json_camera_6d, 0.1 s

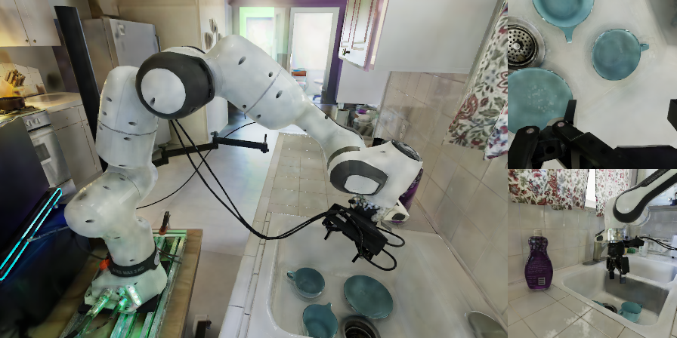R 246 230 707, -19 79 59, -70 -53 48, 87. Camera 553, 2 -89 -46
{"arm": {"position": [0.246, 0.230, 0.707], "rotation": [-0.693, 0.316, -0.648, -0.695, -0.531, 0.485], "gripper": 0.087}}

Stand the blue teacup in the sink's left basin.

{"done": true}
